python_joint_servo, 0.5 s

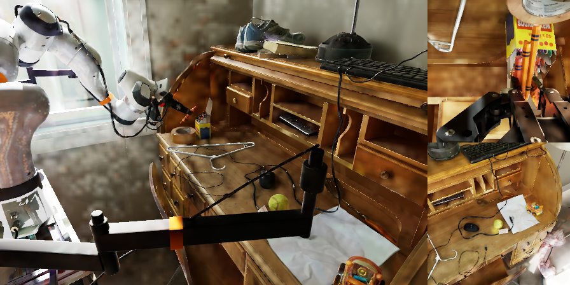R joints 72 56 -54 -119 5 198 52, 714 222 328, 81 -12 -57, 15 99 1, 19. Camera 11 -854 751, 57 71 -41, 78 -62 0
arm.servo_j([1.256, 0.974, -0.951, -2.076, 0.082, 3.457, 0.913])
arm.gripper.move(0.019)

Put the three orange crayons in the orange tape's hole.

arm.servo_j([1.257, 1.194, -0.921, -1.922, 0.170, 3.457, 0.983])
arm.gripper.move(0.000)
